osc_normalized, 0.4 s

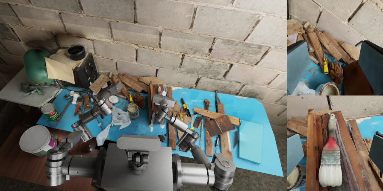R 584 -130 315, 77 3 -63, -10 -98 -16, 81. L 604 227 396, 87 -10 -48, 15 -88 46, 60. Camera -150 -22 1362, 57 2 -82, 6 -100 2

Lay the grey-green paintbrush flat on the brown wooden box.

[-0.142, -0.117, 0.217, 0.000, 0.000, 0.000, -0.99, 0.000, 0.000, 0.000, 0.000, 0.000, 0.000, -0.47]
